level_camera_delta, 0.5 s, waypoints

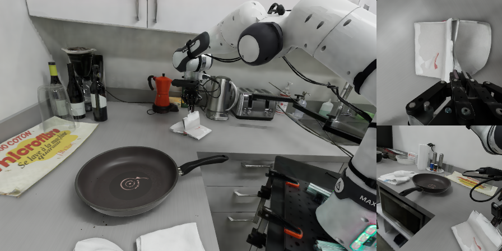R 50 352 977, 7 100 -5, -85 9 51, 9. Camera 463, 4 41 91, 100 -9 0

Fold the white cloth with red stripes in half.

R498500500500500500496
